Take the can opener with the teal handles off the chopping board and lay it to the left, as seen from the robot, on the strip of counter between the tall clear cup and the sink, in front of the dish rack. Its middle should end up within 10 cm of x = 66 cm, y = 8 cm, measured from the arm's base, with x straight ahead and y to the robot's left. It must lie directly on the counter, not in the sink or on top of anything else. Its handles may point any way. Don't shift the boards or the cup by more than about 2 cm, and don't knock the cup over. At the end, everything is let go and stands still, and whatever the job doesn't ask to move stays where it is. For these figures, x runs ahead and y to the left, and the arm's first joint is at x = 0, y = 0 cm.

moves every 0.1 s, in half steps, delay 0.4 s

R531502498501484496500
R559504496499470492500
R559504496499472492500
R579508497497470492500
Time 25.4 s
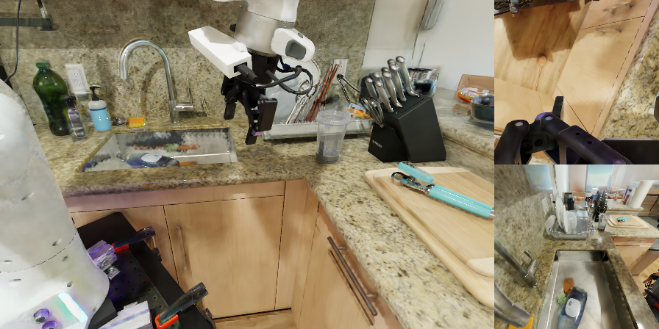C528 R495547373477595519449471581089e410444309

R591510496497466490500
R591508496497466490500
R600510495495464489500
R606510494495462489500
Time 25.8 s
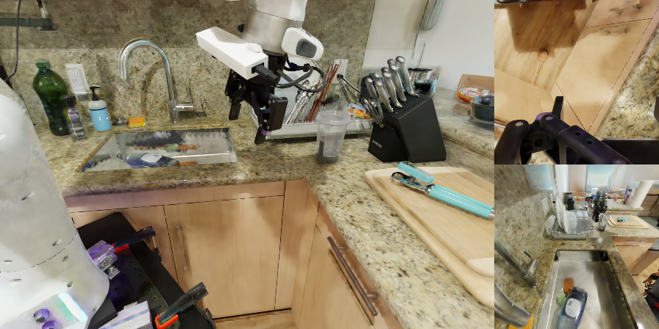C528 R499547373477596518440472575089e413443311

R600508495495466489500
R604508494495464489500
R608510494496462487500
R598508495496464487500
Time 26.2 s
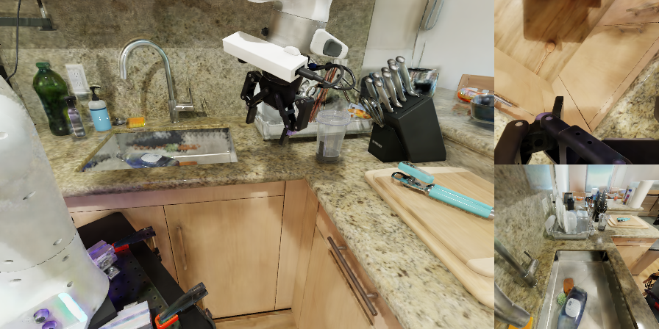C528 R511549373479597514428475565089e421442317

R602510494496462487500
R606510494496460487500
R598508493495464489500
R602508494495464489500
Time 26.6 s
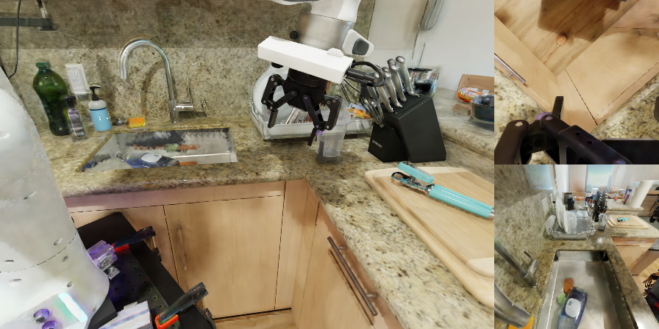C528 R523550372482598510417479551089e430443324

R608510494496462487500
R600508493497466490500
R604510492497464490500
R608510492500462488500
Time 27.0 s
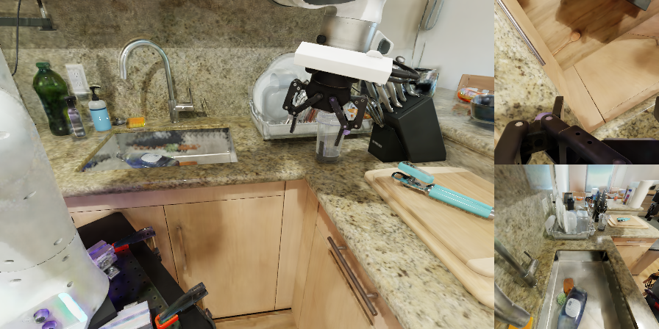C528 R536551371486599507408484535089e437445331

R600510495499466490500
R603510496499466490500
R607512498499464490500
R599510501501466490500
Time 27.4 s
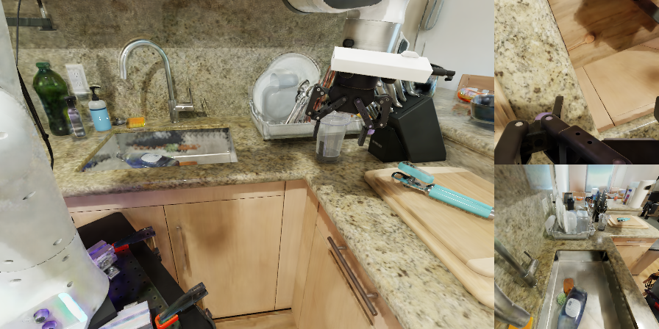C528 R548552371490599503402490518089e445448337

R603512502501464490500
R607514502502462488500
R598512503501466490500
R602514504503464490500
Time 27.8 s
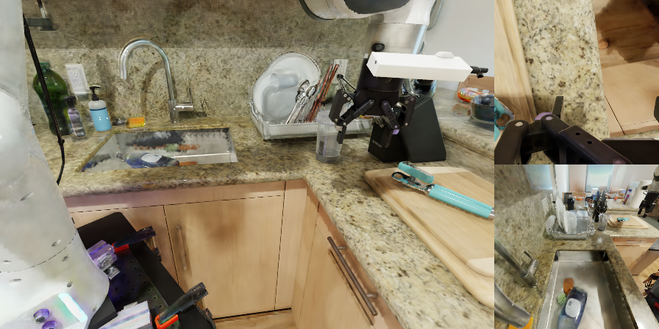C528 R561554369495600500400495501089e452452341

R606516504503462490500
R600514505503466490500
R604516506502464488500
R608516507502462488500
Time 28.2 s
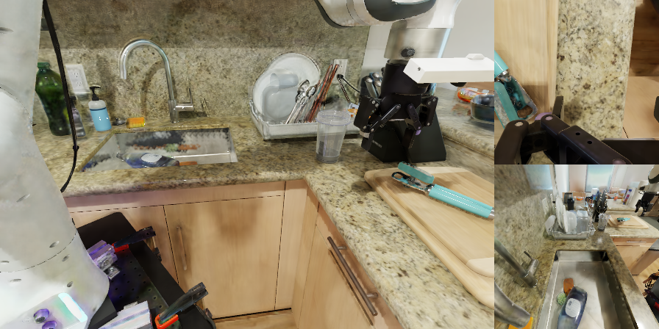C528 R573555368499600499401499484089e460458345

R598514507503466490500
R602516506503464490500
R602518506503464490500
R598516505503466490500
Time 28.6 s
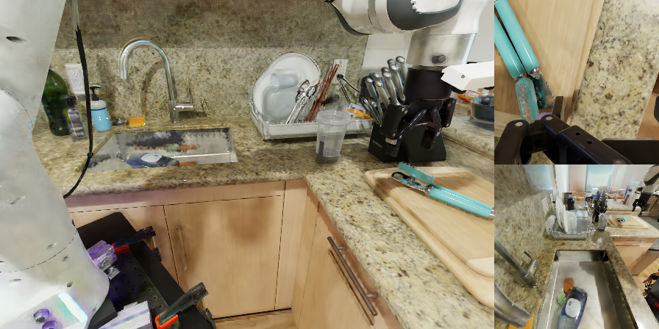C528 R586557368504600499406504466089e467464346

R574514508503476492500
R563512509505480495500
R555508509505480495500
R551506509505482495500
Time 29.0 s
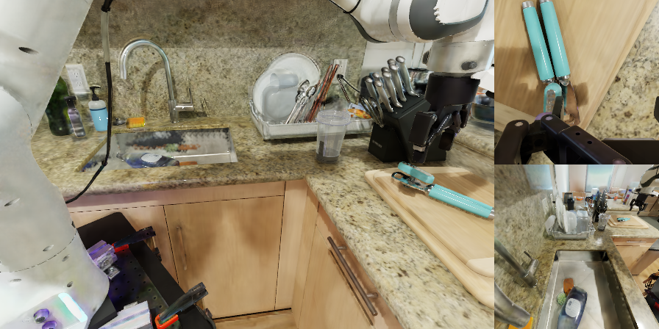C528 R598559367509600500413508451089e475471347

R546506506504484497500
R539506507504486497500
R535506507504486499500
R531506506504488499500
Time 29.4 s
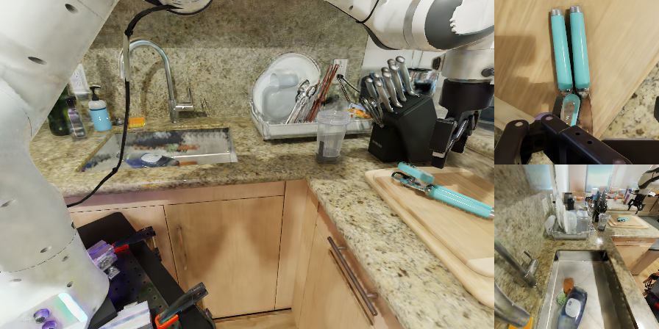C528 R606561367512599500419510442089e480478346

R529504506504488501500
R525504505504488501500
R519504507506492501500
R511502506506494503500
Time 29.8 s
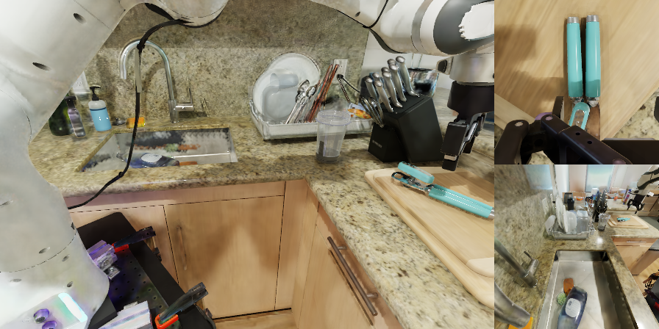C528 R611562367515599501423512437089e483482346

R507502507506496503500
R503500506506496503500
R501500506506496503500
R501500506506496503500
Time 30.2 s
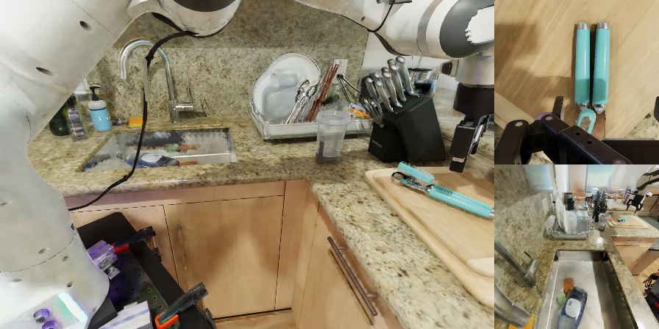C528 R614563367516599501426513434089e485485345

hold
hold
hold
hold
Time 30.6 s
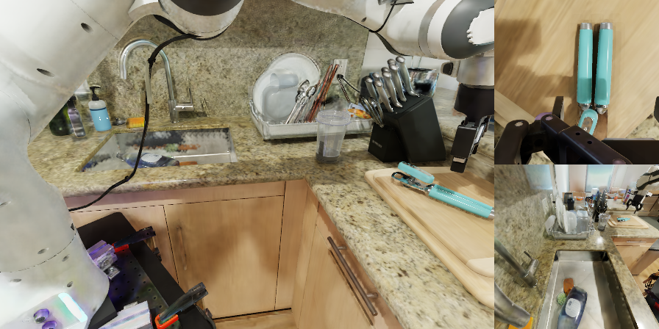C528 R615563367516599502426514434089e486486345

hold
hold
hold
hold
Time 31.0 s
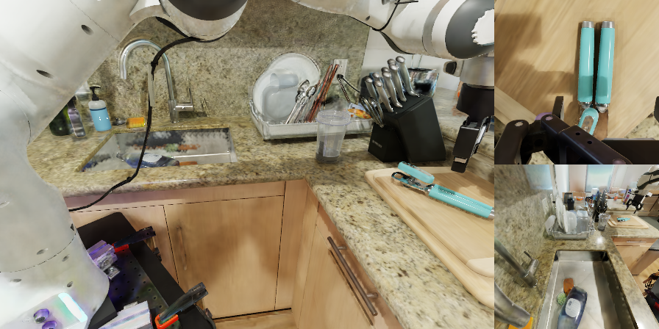C528 R615563368515599504427514433089e487487344

R496526514498502502500
R492552527
R492558531497502504500
R498570530
R507568523498506500500
R514564518498508498500
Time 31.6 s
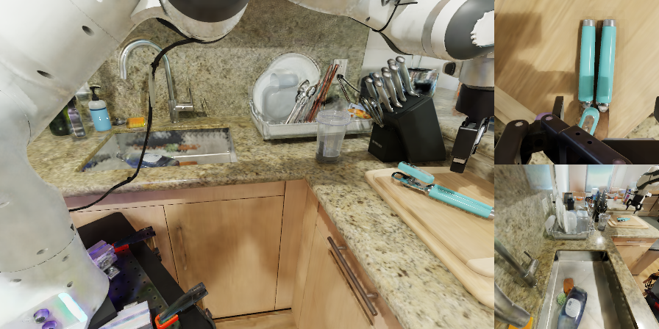C528 R615564368514599504427514433089e487488345

R517550512499508496500
R519540511499508496500
R519532509501506494500
R519528509501506494500
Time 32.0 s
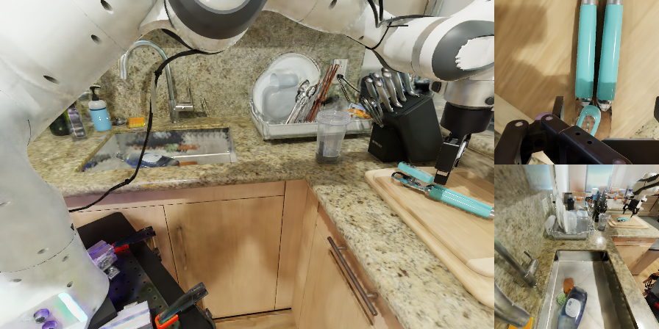C528 R612575372510599504427510432089e488492346

R519524507501506494500
R517522506501506494500
R518516504501506494500
R518516504501506494500
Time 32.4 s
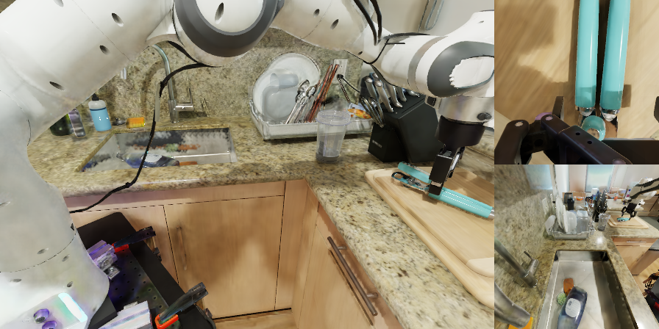C528 R613581373509600503427509433089e490496347

R518516504501506494500
R518518504501506494500
R518514504501506494500
R516508504501506494500
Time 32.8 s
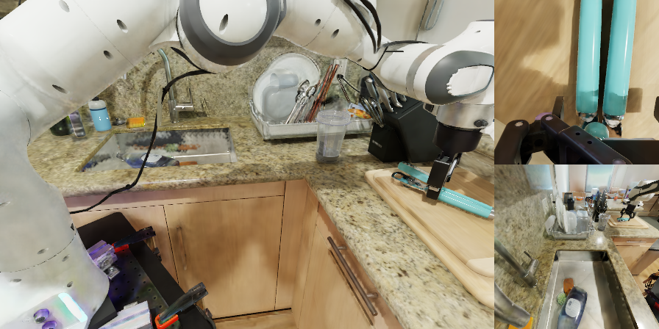C528 R613585373509600503426508433089e491499347

R516504504501506494500
R516500504501506494500
R514500502501506494500
R512500502501506494500
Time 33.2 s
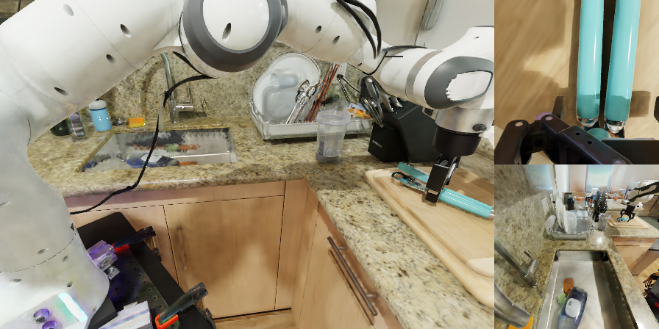C528 R613587374508600503426508433089e491500347

R510502501501504494500
R506502501
hold
hold
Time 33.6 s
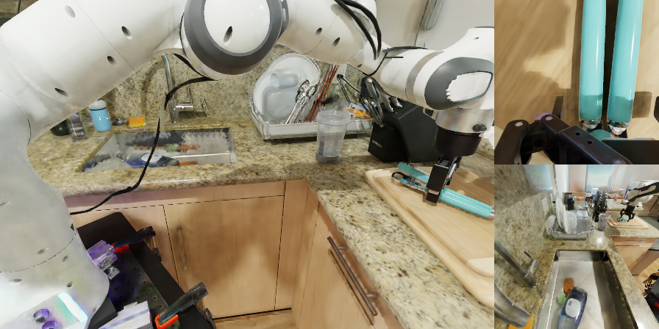C528 R614587374509600503426509434089e492501347

R496502497
R496500497
R496498497
R496498497
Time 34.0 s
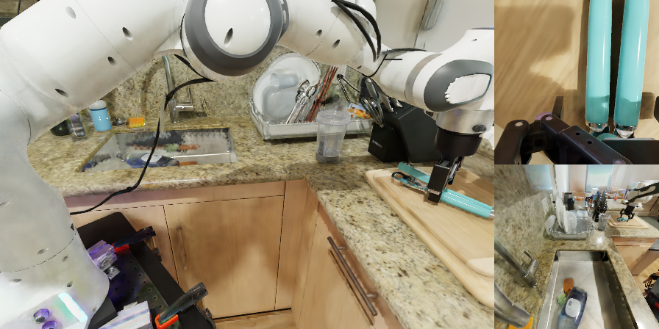C528 R616587374512599503425511435089e492501347

R496496497
R496496497
R496496499
R496496499
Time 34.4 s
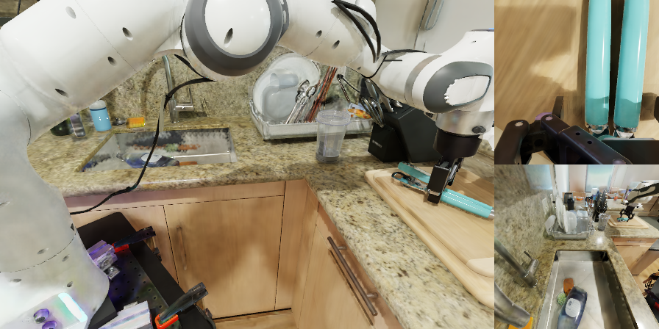C528 R616587374512599503425511435089e492501347

R496496499500500502460
R496496499500500502460
R496496499500500502460
R496498497500500502460
R496500497500500502460
R496500497500500502460
R496502499500500502460
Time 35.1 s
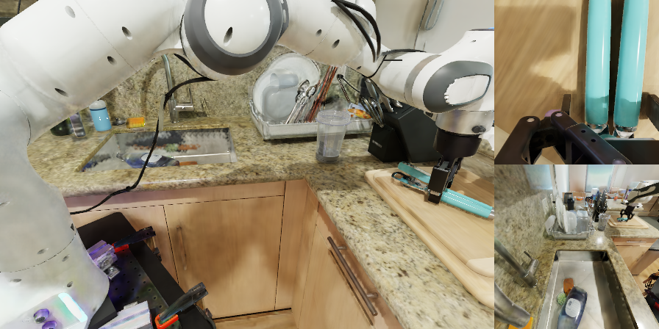C528 R616587374512599503425511435071e492501347

R496502499500500502460
R496502499500500502460
hold
hold
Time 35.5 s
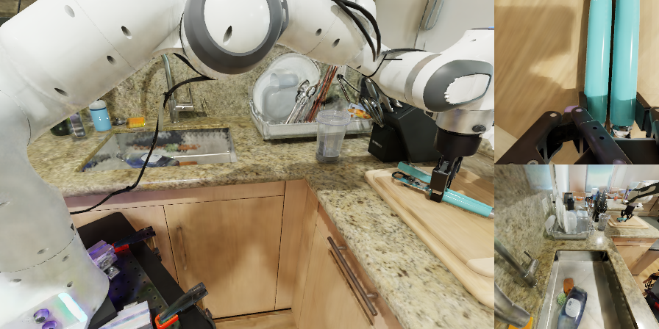C528 R616587374512599503425511435048e492501347

hold
hold
R500492500
R500482500
R502460500
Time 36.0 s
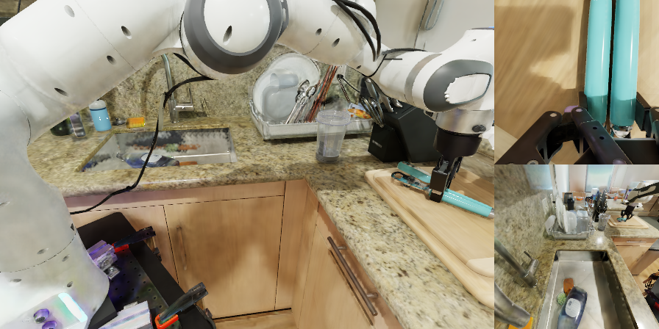C528 R615587374512599503425511435048e492501347

R506438501
R508410501
R512390504
R512412504
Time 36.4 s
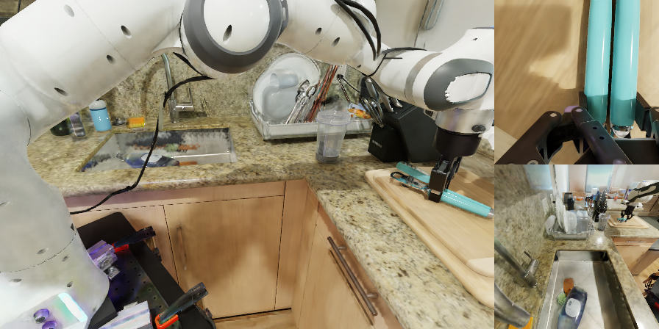C528 R614587374510599503425509435048e491500347

R514440504
R514470504
R514488504
R516492504
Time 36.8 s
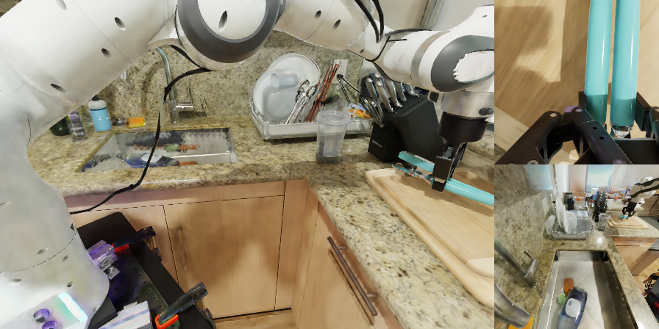C528 R614577374509600503425509434048e491497347

R516492504
R516492504
R516494504
R514496502
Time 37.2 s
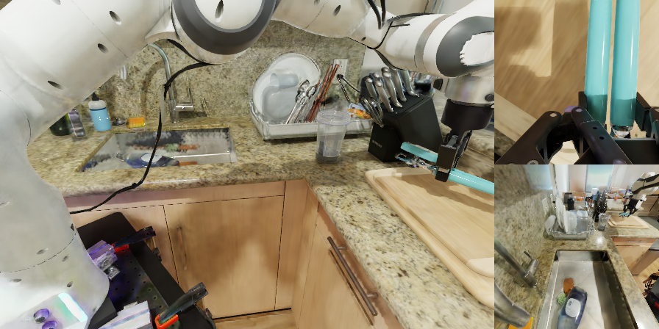C528 R613572374509600503425509435048e490495346

R510502501
R506504499
R504504499
hold
hold
